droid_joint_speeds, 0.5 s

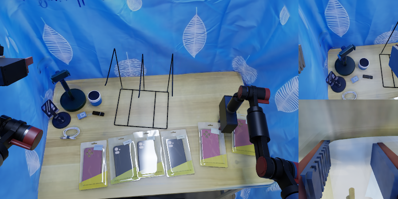R joints 148 -87 -81 -26 -6 83 87, 523 -339 12, 0 0 -100, -100 5 0, 31. L joints -145 -92 113 -139 2 142 -21, 465 373 516, 79 0 -61, 0 -100 0, 70. Camera 62 -16 1005, 51 2 -86, 4 -100 0

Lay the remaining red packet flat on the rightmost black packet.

[-0.04, -0.01, 0.00, -0.25, 0.00, 0.21, -0.03, 1.00, 0.00, 0.00, 0.00, 0.00, 0.00, 0.00, 0.00, 0.00]
